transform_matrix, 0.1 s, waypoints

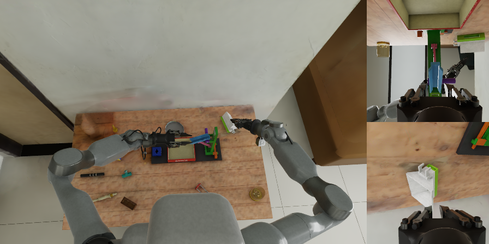R 631 -322 101, 61 41 -68, -27 91 31, 19. L 491 -71 177, 1 -99 -16, 100 1 0, 37. Camera 48 -18 1272, 44 -2 -90, -4 -100 0
right matrix: -0.745 -0.268 0.610 0.631 0.004 0.913 0.407 -0.322 -0.667 0.306 -0.679 0.101; gripper: 0.019
left matrix: -0.002 1.000 0.014 0.491 0.161 0.014 -0.987 -0.071 -0.987 0.000 -0.161 0.177; gripper: 0.037

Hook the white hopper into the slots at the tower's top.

right matrix: -0.747 -0.261 0.612 0.634 0.020 0.910 0.414 -0.322 -0.665 0.321 -0.674 0.097
left matrix: -0.004 1.000 0.014 0.491 0.161 0.014 -0.987 -0.071 -0.987 -0.002 -0.161 0.177
